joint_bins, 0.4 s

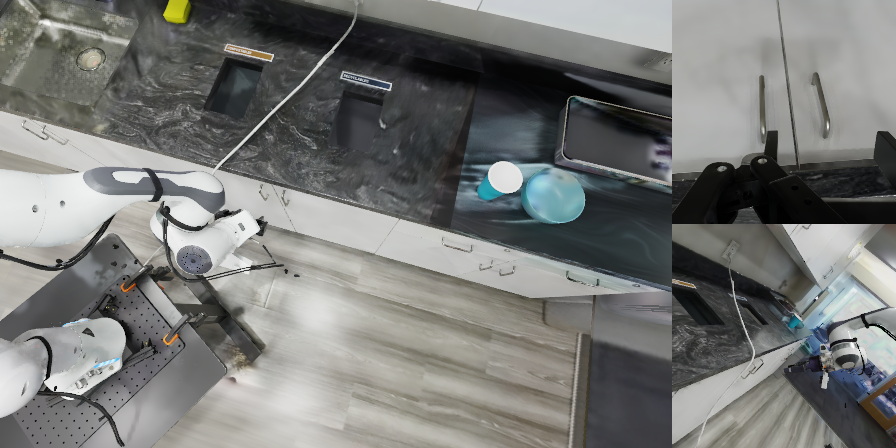R joints 20 24 -25 -133 95 152 -118, 553 -34 9, 43 30 -85, -46 88 8, 68. Camera 538 -408 940, 19 18 -97, 70 -72 0

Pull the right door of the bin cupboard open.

126 148 129 146 139 129 120 194
